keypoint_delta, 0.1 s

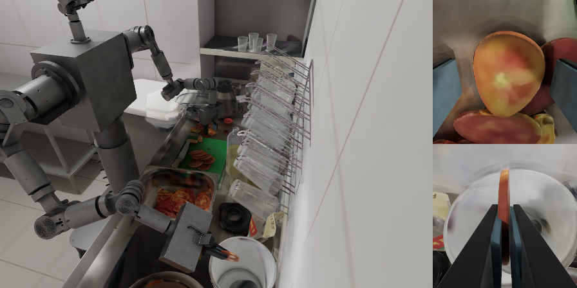R 14 666 360, 83 53 -16, -29 18 -94, 4. L -33 863 1207, -7 100 -7, -66 -10 -75, 70. Camera 888, 0 63 78, 100 0 0

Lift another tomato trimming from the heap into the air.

R501502500499500495502499503 L499502500503500503497499496
